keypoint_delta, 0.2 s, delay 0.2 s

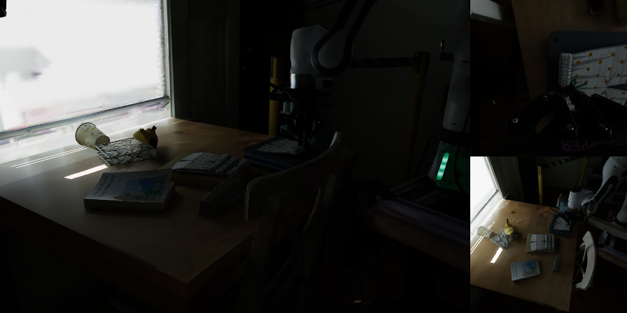R 210 370 1189, 3 100 -2, -76 4 65, 18. Camera 449, 0 33 95, 100 0 0

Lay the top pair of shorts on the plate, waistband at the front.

R499505504480501517508499494
